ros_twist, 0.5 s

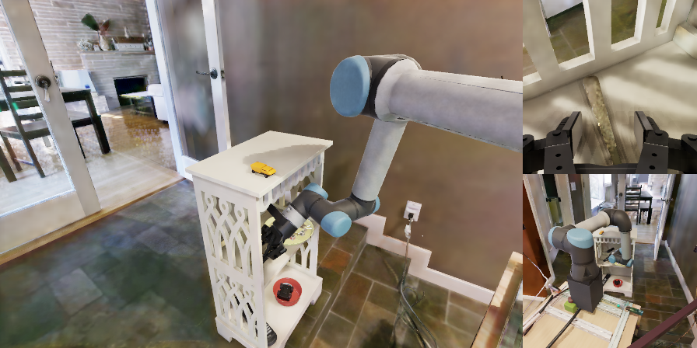R 666 192 -319, 21 74 -63, 96 -27 0, 44. Camera 148 585 278, 70 -57 -42, -64 -76 -4

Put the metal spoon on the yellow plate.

twist: {linear: {x: 0.000, y: 0.000, z: 0.003}, angular: {x: 0.00, y: 0.01, z: 0.00}}
gripper: {position: 0.004}
